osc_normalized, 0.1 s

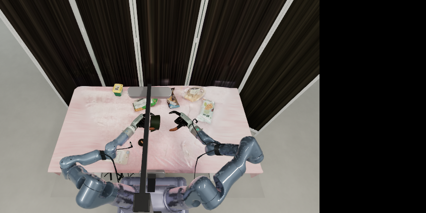R 435 -90 260, -4 100 -1, 100 4 1, 106, tips -36 52 142, -43 149 139, -42 70 87, -53 73 70, -68 73 59. L 434 16 245, 4 -99 -13, 100 4 -1, 84, tips -3 70 137, 9 140 143, 20 71 92, 35 74 76, 51 71 68. Camera -116 -31 1247, 55 1 -83, 4 -100 2

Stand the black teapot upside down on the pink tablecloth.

[0.002, 0.020, 0.001, 0.000, 0.000, 0.000, -1.00, 0.000, 0.000, 0.000, 0.000, 0.000, 0.000, 0.000, 0.000, 0.000, 0.000, 0.000, 0.000, 0.000, 0.000, 0.000, -0.005, -0.017, 0.018, -0.037, -0.006, -0.004, 0.24, 0.000, 0.000, 0.000, 0.000, 0.000, 0.000, 0.000, 0.000, 0.000, 0.000, 0.000, 0.000, 0.000, 0.000, 0.000]
